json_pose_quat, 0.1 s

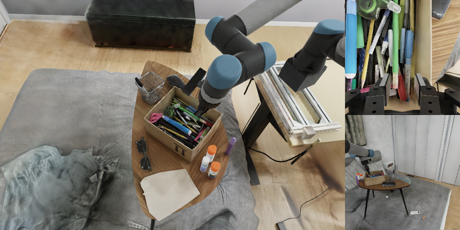R 700 105 141, -8 -29 -95, -87 -45 21, 30. Camera 1004 483 783, -24 -51 -82, -90 43 0
{"arm": {"position": [0.700, 0.105, 0.141], "rotation": [0.146, 0.850, -0.505, 0.037], "gripper": 0.030}}

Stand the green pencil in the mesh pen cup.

{"arm": {"position": [0.699, 0.104, 0.136], "rotation": [0.146, 0.850, -0.504, 0.037], "gripper": 0.018}}
